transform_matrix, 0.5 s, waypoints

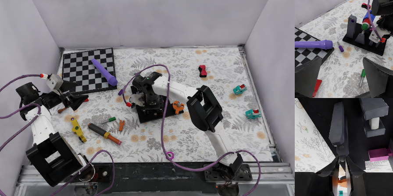R 297 -20 47, 0 -1 -100, 100 -1 0, 11. L 300 323 236, 65 -75 -9, -75 -66 1, 80. Camera -181 24 963, 51 2 -86, 0 -100 -2
right matrix: 0.009 1.000 0.001 0.297 1.000 -0.009 -0.005 -0.020 -0.005 0.001 -1.000 0.047; gripper: 0.011
left matrix: 0.068 -0.753 0.655 0.300 -0.060 -0.658 -0.750 0.323 0.996 0.012 -0.090 0.236; gripper: 0.080

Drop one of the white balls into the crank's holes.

right matrix: 0.062 0.998 -0.008 0.301 0.998 -0.062 -0.008 -0.035 -0.008 -0.008 -1.000 0.058; gripper: 0.004
left matrix: 0.067 -0.754 0.654 0.300 -0.058 -0.657 -0.751 0.323 0.996 0.013 -0.088 0.236
